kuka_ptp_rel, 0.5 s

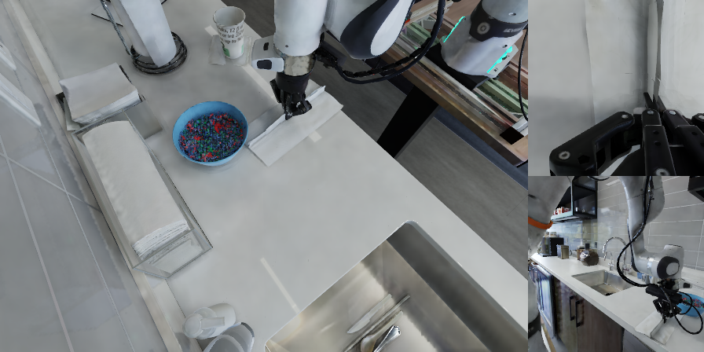R joints -25 30 10 -125 -11 155 -12, 533 -131 184, -1 -1 -100, -10 100 -1, 2. Camera 837 218 739, -24 -37 -90, -83 55 0

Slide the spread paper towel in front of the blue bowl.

PTP_REL {A1 0.12, A2 0.87, A3 -0.20, A4 -0.09, A5 -0.15, A6 1.14, A7 0.08}
GRIP(45.5)
